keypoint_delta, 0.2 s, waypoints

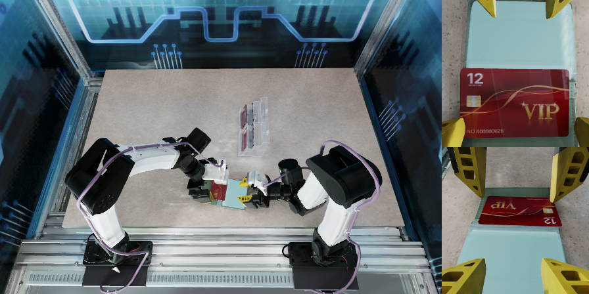R 61 906 364, -91 38 14, 14 -2 99, 41. L -36 904 384, 49 86 -13, -16 -6 -99, 84. Camera 933, -1 86 51, 100 1 0

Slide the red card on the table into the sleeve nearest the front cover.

R501502499501503494502505503 L507499498501500503500501494
